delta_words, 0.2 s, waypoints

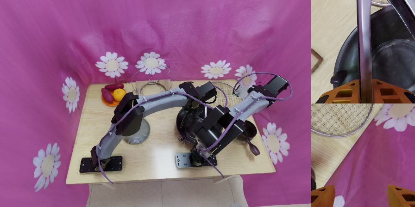R 478 648 438, 41 78 48, 50 -63 60, 52. L 195 714 436, 23 91 35, 73 7 -68, 8. Camera 848, 1 84 55, 100 -1 0

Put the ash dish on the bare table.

R right 3 down 1 away 7 tipaway 1 ccw 1 close 1 L right 20 down 13 away 9 tipaway 6 ccw 4 tipright 3 close 8
